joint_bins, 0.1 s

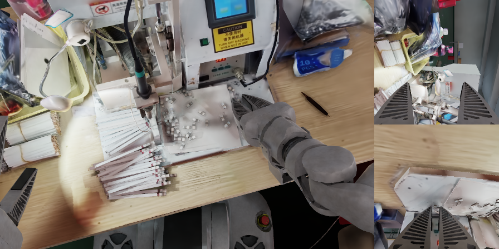R joints -65 -44 -29 -114 -111 56 28, 616 -128 16, 67 27 -70, -37 93 0, 16. L joints 127 -9 -8 -168 -96 10 56, 439 246 241, 94 -1 -34, 34 1 94, 119. Camera 285 -12 798, 33 0 -94, 1 -100 0

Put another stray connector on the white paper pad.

128 128 128 128 127 128 127 38 128 128 128 128 128 128 128 252
